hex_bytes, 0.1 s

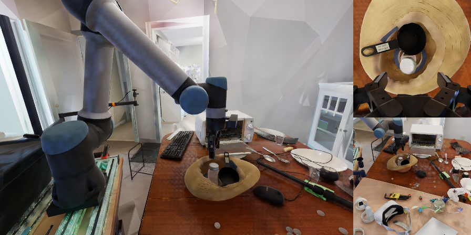R 146 310 536, 0 100 0, -44 0 -90, 85. Camera 492, -1 27 96, 100 5 0

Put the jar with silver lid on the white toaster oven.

7FD7FD80A803808801003
